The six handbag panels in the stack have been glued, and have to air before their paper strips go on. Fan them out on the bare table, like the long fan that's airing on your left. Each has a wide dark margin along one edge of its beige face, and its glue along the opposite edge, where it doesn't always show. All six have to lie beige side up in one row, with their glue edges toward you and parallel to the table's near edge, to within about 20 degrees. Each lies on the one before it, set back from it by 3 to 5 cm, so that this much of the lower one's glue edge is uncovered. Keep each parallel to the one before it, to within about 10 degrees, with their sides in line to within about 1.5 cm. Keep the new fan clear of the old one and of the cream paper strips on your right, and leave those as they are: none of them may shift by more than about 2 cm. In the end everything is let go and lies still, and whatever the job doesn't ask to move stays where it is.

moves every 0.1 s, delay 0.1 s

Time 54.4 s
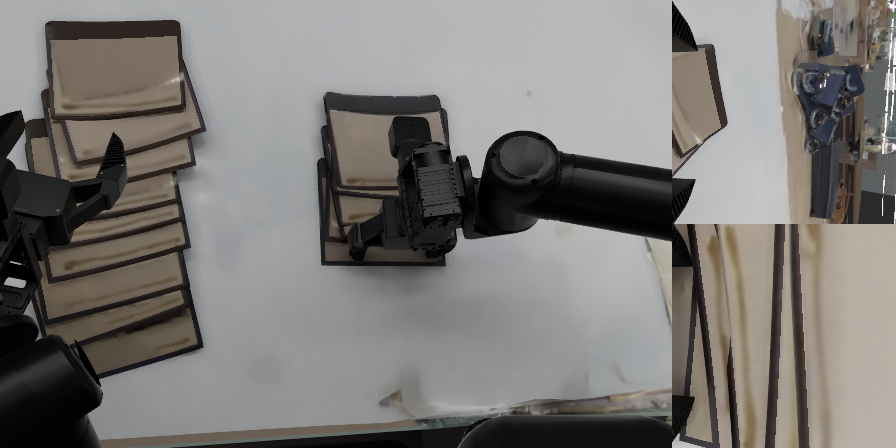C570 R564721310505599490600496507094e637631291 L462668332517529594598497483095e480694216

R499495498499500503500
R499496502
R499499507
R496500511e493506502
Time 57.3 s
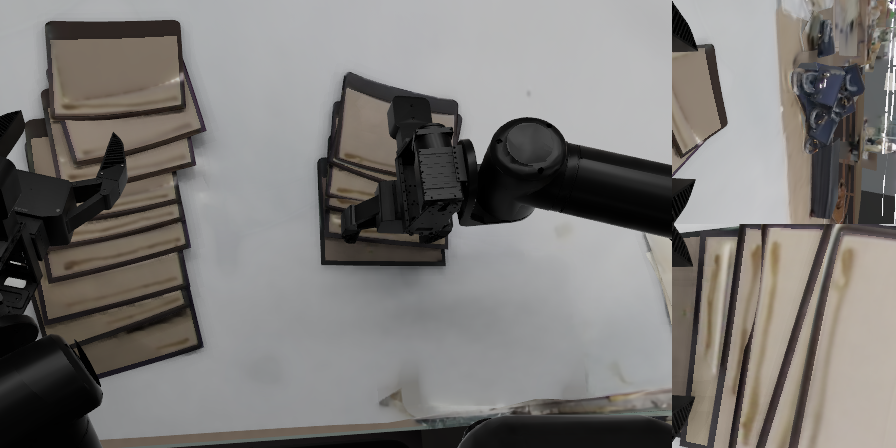C570 R560715313501600493600500505094e637632291 L462668332517529594598497483095e480694216

R504504483
R503504485501500499500
R502509491
R502514494501500499500
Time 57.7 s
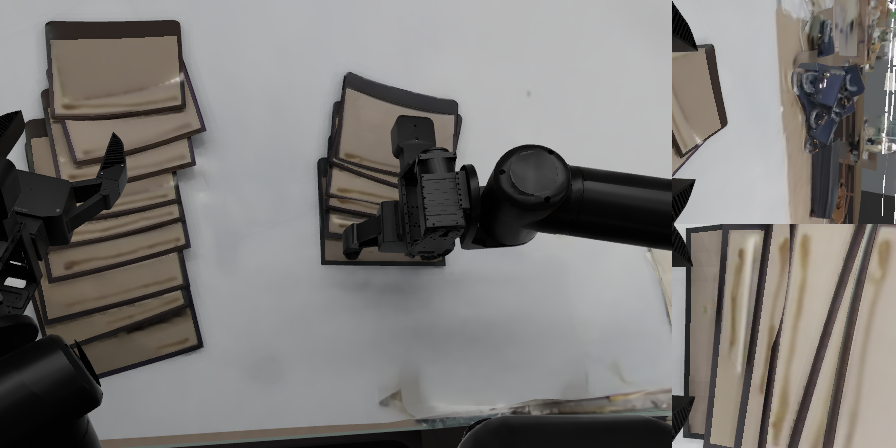C570 R561716308501600495600499504094e639633290 L462668332517529594598497483095e480694216

R503516495
R502512495
R501508497e497498502
R501504502e496496503
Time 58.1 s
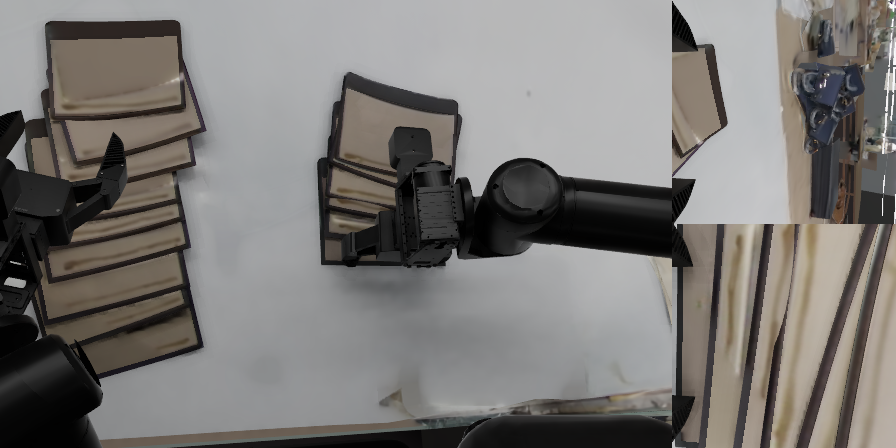C570 R561721306501600496600499504094e639634290 L462668332517529594598497483095e480694216

R501501508
R501501511
R500501513
R500500507
